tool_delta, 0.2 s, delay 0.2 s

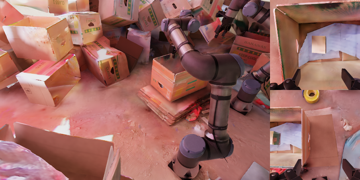R 679 470 1291, -11 99 12, 87 4 50, 88. L 329 562 1123, 0 100 0, 89 0 46, 87. Camera 940, 0 62 79, 100 0 0

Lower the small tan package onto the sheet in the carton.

R500500500 L500501499500500500501
